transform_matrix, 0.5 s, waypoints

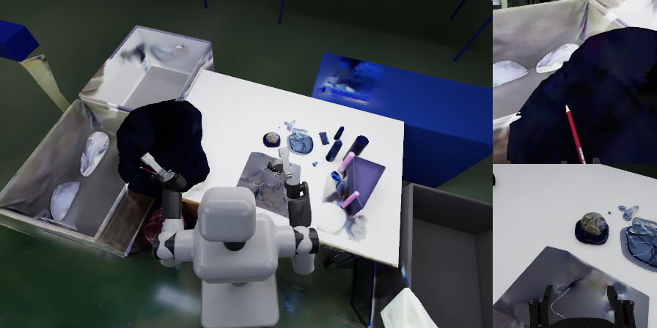R 466 -219 169, 80 13 -59, 14 -99 -2, 70. L 448 417 116, 49 57 -66, 77 -64 2, 34. Camera -184 -16 1363, 48 -3 -88, -4 -100 2
right matrix: 0.584 0.145 0.799 0.466 0.068 -0.989 0.129 -0.219 0.809 -0.021 -0.588 0.169; gripper: 0.070
left matrix: 0.414 0.768 0.489 0.448 0.516 -0.641 0.569 0.417 0.750 0.017 -0.661 0.116; gripper: 0.034

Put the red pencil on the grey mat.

left matrix: 0.381 0.805 0.455 0.466 0.550 -0.593 0.588 0.432 0.743 0.025 -0.668 0.092; gripper: 0.033
